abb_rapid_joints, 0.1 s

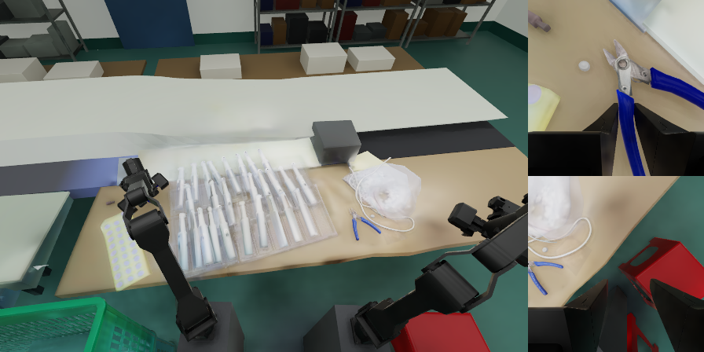R joints -60 95 96 -77 -10 -20, 198 -512 216, 27 -12 -96, -61 -79 -8, 40. L joints 33 129 92 -23 -8 -19, 437 544 20, 35 39 -86, 80 -59 6, 13. Camera -117 62 843, 64 1 -77, 2 -100 1
T_ROB_R: MoveAbsJ [-60.4,94.9,95.9,-76.9,-10.2,-20.2], vmax, fine, tool0;
T_ROB_R: g_MoveTo 40.3;
T_ROB_L: MoveAbsJ [33.2,128.6,91.7,-22.6,-7.8,-19.0], vmax, fine, tool0;
T_ROB_L: g_MoveTo 12.8;

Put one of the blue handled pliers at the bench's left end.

T_ROB_R: g_MoveTo 40.5;
T_ROB_L: MoveAbsJ [33.2,129.3,91.2,-21.5,-7.9,-19.1], vmax, fine, tool0;
T_ROB_L: g_MoveTo 27.4;
